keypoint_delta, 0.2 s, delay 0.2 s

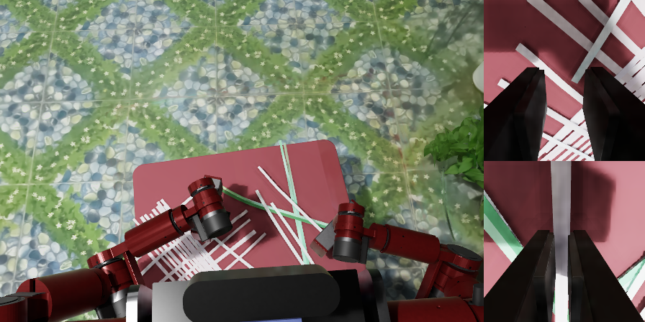R 237 1208 259, 1 100 0, -71 0 -70, 7. L -94 1165 301, 0 100 0, -20 0 -98, 22. Camera 1246, -1 93 38, 100 1 0

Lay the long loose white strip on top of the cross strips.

R486497501490500497504500503 L500500500500500505499500496
